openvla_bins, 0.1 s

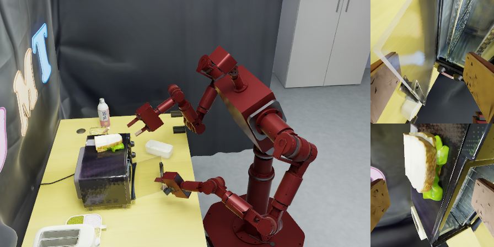R -261 30 1873, -81 59 -2, 44 62 65, 65. L -118 288 1775, -77 4 64, -48 -70 -53, 51. Base. Camera 1346, 0 -83 -56

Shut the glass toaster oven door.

133 125 130 128 128 129 224 119 117 118 127 125 132 173 128 128 128
